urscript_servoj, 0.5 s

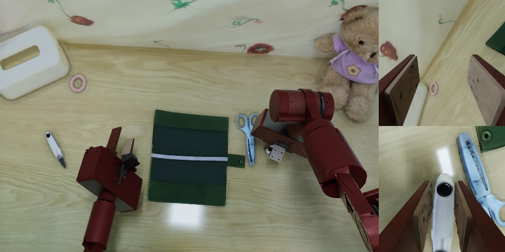R joints 21 114 78 41 -154 -54 22, 460 -143 51, -12 14 -98, 27 96 10, 16. L joints 52 86 133 110 -150 69 12, 421 200 155, 91 -2 -42, -36 -55 -75, 38. Camera 281 37 1106, 19 2 -98, 11 -99 0
servoj([0.3718, 1.9887, 1.3633, 0.7156, -2.6805, -0.9376, 0.3919]) # right
rq_move(200) # right
servoj([0.9086, 1.4949, 2.3224, 1.9147, -2.6139, 1.2049, 0.2082]) # left
rq_move(126) # left

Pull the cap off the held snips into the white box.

servoj([0.4424, 2.0143, 1.3487, 0.7455, -2.4654, -0.8831, 0.9815]) # right
rq_move(255) # right
servoj([0.9233, 1.5049, 2.3084, 1.9087, -2.6062, 1.1957, 0.2159]) # left
rq_move(127) # left
